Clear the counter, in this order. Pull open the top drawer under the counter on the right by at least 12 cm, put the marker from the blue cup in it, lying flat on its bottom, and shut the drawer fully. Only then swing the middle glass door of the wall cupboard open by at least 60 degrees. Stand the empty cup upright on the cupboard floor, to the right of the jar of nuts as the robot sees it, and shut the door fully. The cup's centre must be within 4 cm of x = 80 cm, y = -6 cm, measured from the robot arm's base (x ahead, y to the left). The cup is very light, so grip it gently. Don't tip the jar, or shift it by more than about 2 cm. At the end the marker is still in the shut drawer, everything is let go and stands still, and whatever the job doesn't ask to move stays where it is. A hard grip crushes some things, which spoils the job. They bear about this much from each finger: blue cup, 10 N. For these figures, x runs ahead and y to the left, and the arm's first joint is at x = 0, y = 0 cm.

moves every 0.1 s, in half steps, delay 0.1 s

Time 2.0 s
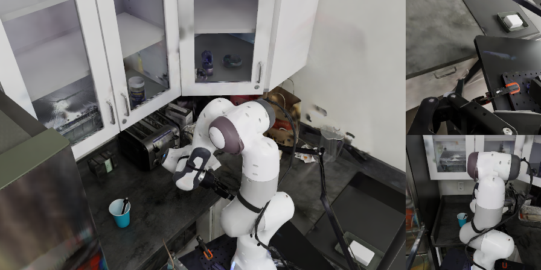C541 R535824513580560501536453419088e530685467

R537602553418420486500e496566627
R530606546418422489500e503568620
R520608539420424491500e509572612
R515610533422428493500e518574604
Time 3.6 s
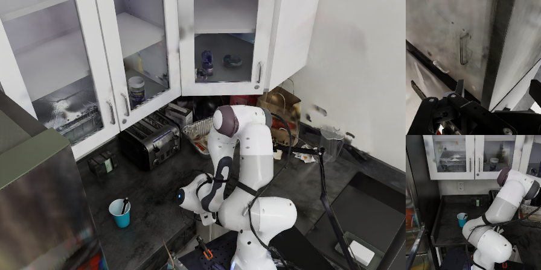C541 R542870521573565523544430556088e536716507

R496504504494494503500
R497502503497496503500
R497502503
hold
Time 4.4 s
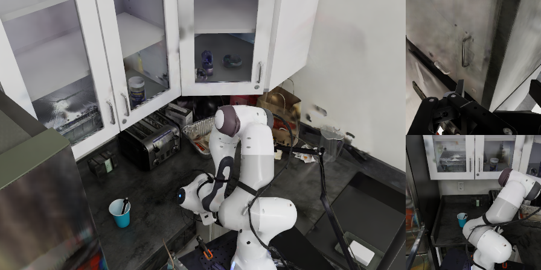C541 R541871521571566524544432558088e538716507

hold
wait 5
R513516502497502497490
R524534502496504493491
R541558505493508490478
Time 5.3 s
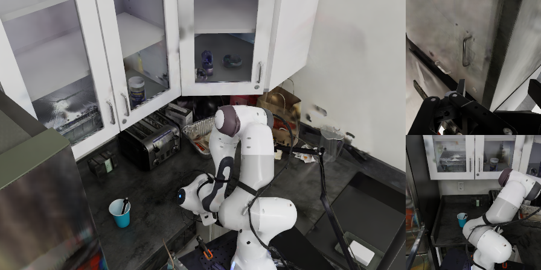C541 R542872521572566523544432558078e538718509

R551578510492510486485
R546574511492508486487
R548580513491508484482
R548582513491508481485
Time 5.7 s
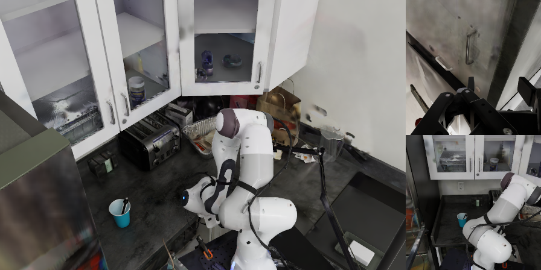C541 R550882521576564516544433559055e539727513

R541568514493506484488
R545574513492506483482
R549578514492508480485
R543566514493506481488
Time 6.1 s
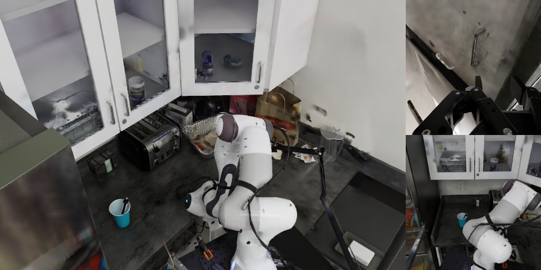C541 R555891522579561511544433560035e540737517

R545574515495506483490
R546578517493504484493
R536560515495502486495
R533562521496500487500
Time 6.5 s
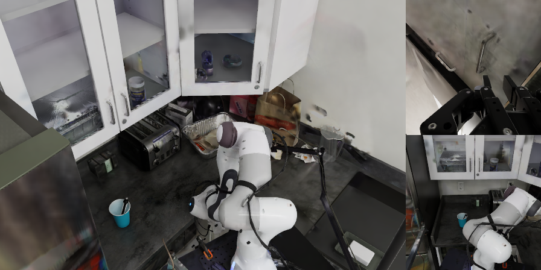C541 R561901523581558506543433560026e541747519

R532564525499500490500
R535564528499498490500
R537564531500498492500
R536558527499498493500
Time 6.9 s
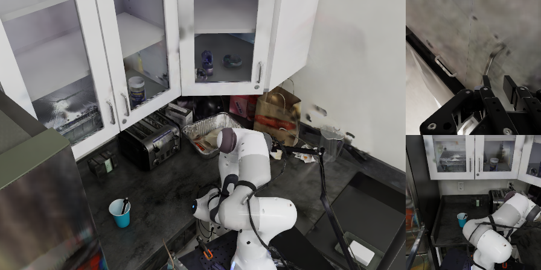C541 R565909526583556505542432560026e542756520

R532550522500498494500
R522536515
R514524509
R508514506499498496474
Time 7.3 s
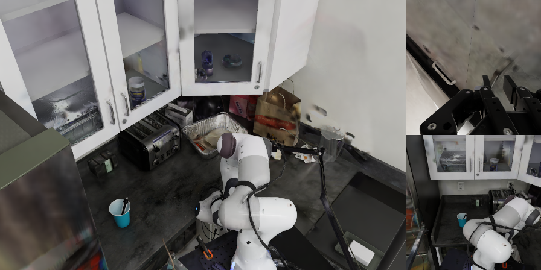C541 R568914528583555505541431560026e542761520

R507508504497496497474
R506506503497496497478
R503506500499498499487
R501506501499498499488
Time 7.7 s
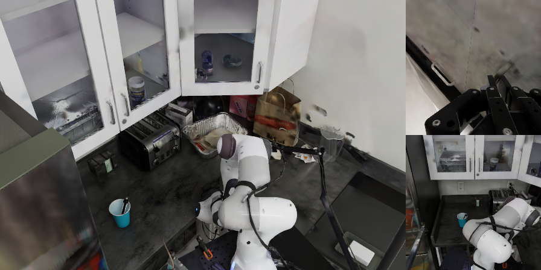C541 R569914529584554505541431560012e542762520

R501506501499498499488
R501506501
R501506501
R501506501
R501506501
R488506484496498501490
R473506468493498504490
R455506446488498508490
R434506424484498509490
R418508404480498514490
R407508393478498515490
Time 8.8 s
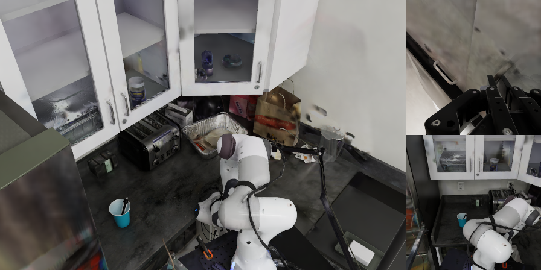C541 R566914525583556505541433562013e541762520

R402508387477500516490
R402508387475500518490
R404508390477502519490
R407508393477502519490
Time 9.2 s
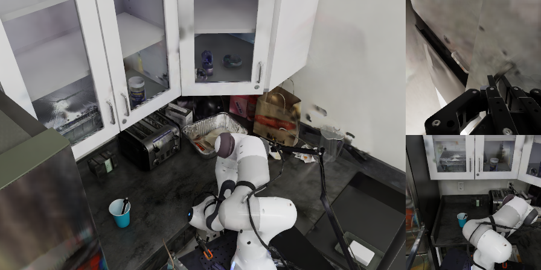C541 R555914513580560502543441568013e539761520

R417508403478502518490
R425508414480502516490
R444508435484502512490
R460510455488502508490
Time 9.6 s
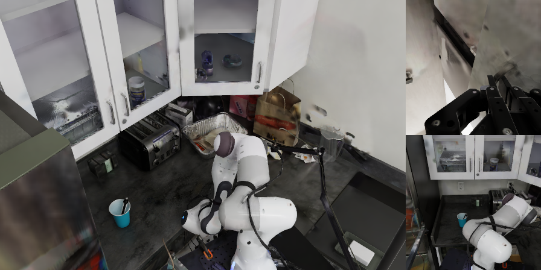C541 R546914503576565498547448572013e538761520

R473510468490502507514
R480510475491502505513
R480510475491502505512
R484506483494504503500
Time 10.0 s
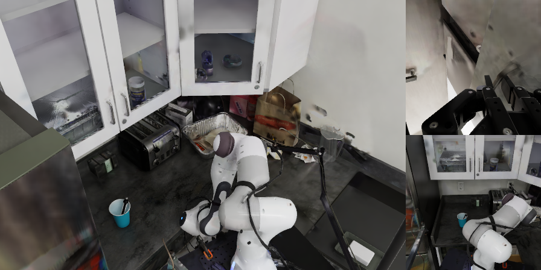C541 R545915501575566496547450573025e538761520

R486502485
R488504487
R489504488
R490504490
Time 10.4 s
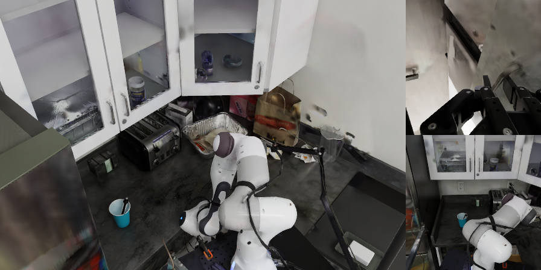C541 R544915501575566495547451573025e538761520

R492504491
R493504493
R493504493
R485496495498498507500
R477488496498496513500
R469478499499494517500
R463470505501490521500
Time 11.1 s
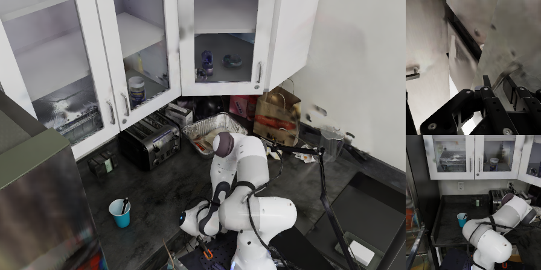C541 R543915499574567494548453574025e538760520

R460460513501490524500
R460450521502488526500
R458436528500494533500
R455424531498500535500
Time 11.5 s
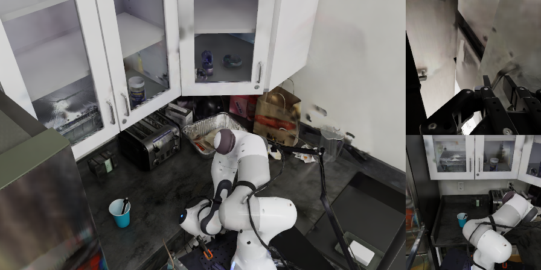C541 R537913498566575494552461576025e541754520

R465414527493506537500
R482406522492510535500
R500412511492510527500
R508422503492510521500
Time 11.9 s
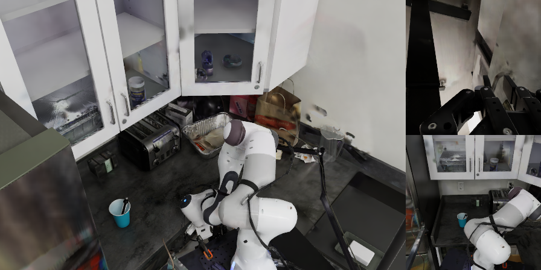C541 R527904502546588488562478575025e550744518

R517440498495506510500
R519454496
R520466495
R519470496
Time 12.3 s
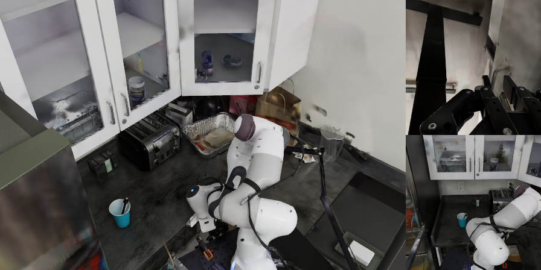C541 R527901502541590485564483574025e556739517

R521472499500500494500
R524474502502502493500
R523476504502500493500
R520480503
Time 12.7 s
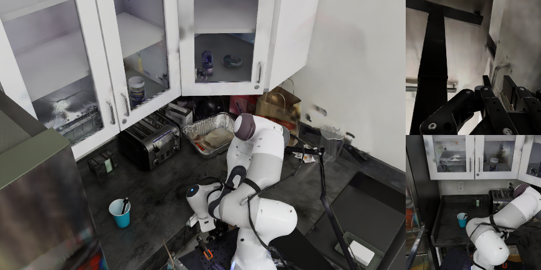C541 R527899501542589485565482574025e556737517

R516488502
R510494499
hold
hold
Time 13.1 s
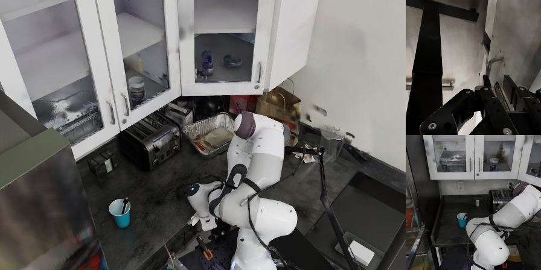C541 R530897501544589486564480574025e556735516

R497504500
R496506501
R496506501
R497506500
R497506500
R497506500
R497506500
R497506500
R493484513
R489460524502500496500
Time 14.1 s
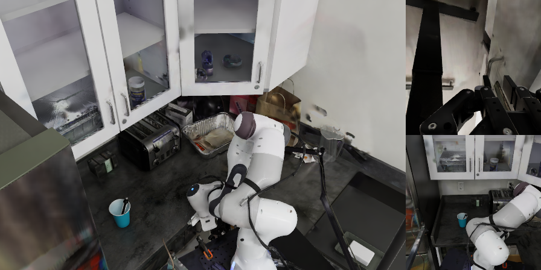C541 R529896501544589485564480574025e556734516

R485430536504500493500
R484406548506500492500
R484384553513510490500
R486370552520518489500
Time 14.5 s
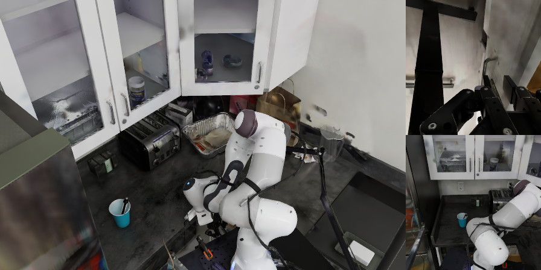C541 R525888507546588485566478572025e556729513

R492374541527528491500
R495382532533536494500
R498390524536542494507
R498396521537544495507
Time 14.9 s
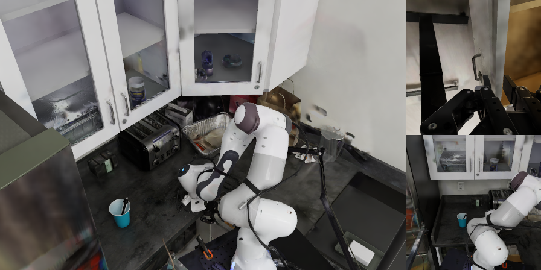C541 R521871514546588488577467555029e555715506

R494400520538546497507
R489404521538546497500
R484410518538548500500
R478416518540548501500
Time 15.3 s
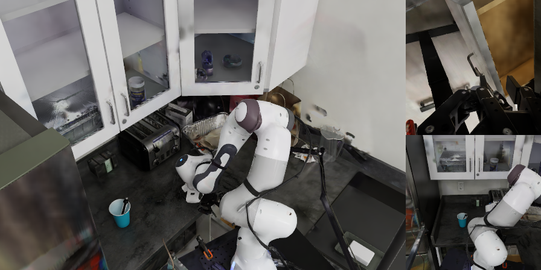C541 R518859517545589491586459530033e553704498

R473424515538548503500
R470432512538548503500
R466440510538550505500
R463446507538550505500
